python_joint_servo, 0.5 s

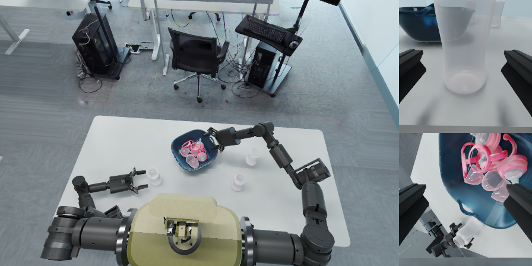R joints -32 72 42 -68 77 69 68, 549 -54 202, 20 66 -72, -52 -55 -65, 75. L joints -93 -89 52 -76 -76 107 103, 353 288 66, 31 -94 -15, -95 -32 1, 75. Camera -80 -42 1289, 53 3 -85, 7 -100 1
right.servo_j([-0.562, 1.265, 0.736, -1.189, 1.343, 1.203, 1.191])
right.gripper.move(0.075)
left.servo_j([-1.632, -1.560, 0.905, -1.328, -1.320, 1.866, 1.806])
left.gripper.move(0.075)

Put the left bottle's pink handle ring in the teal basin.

right.gripper.move(0.078)
left.servo_j([-1.629, -1.505, 0.875, -1.300, -1.347, 1.897, 1.813])
left.gripper.move(0.077)
